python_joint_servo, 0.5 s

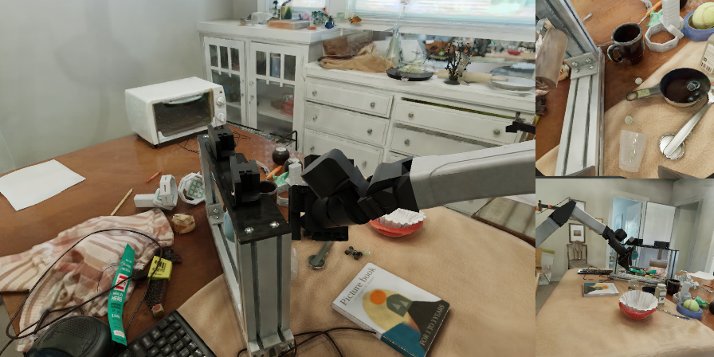R joints 23 132 108 -22 28 45, 563 176 129, 75 -20 -63, -44 -86 -25, 68. Camera 229 575 576, 64 -58 -51, -67 -74 -1
arm.servo_j([0.393, 2.297, 1.877, -0.377, 0.493, 0.780])
arm.gripper.move(0.068)

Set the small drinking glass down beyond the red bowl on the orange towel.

arm.servo_j([0.402, 2.343, 1.885, -0.420, 0.507, 0.795])
